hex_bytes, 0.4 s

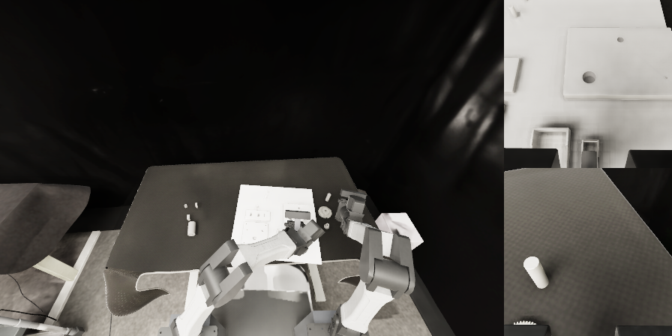R 402 837 504, 23 57 79, 96 0 -28, 10. L 154 826 375, 6 73 69, 100 1 -10, 12. Camera 865, -1 72 70, 100 2 0

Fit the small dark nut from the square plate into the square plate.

800800800800800800FFF8087FF82A800800800FFF
